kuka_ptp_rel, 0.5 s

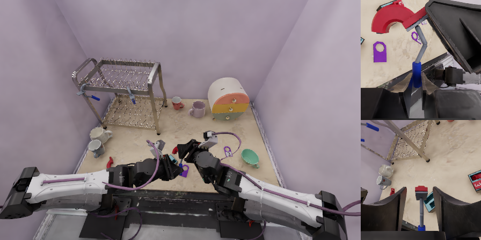R joints 64 55 35 4 38 48, 219 -47 230, 89 41 -22, 21 -77 -60, 49. L joints -73 62 37 -3 -22 -65, 132 -26 182, 58 -68 -44, -22 -66 72, 15. Camera -91 -47 801, 63 4 -78, 4 -100 -1

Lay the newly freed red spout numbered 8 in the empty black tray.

R: PTP_REL {A1 -0.07, A2 0.02, A3 -0.01, A4 0.20, A5 -0.02, A6 -0.14}
R: GRIP(45.5)
L: GRIP(0.0)
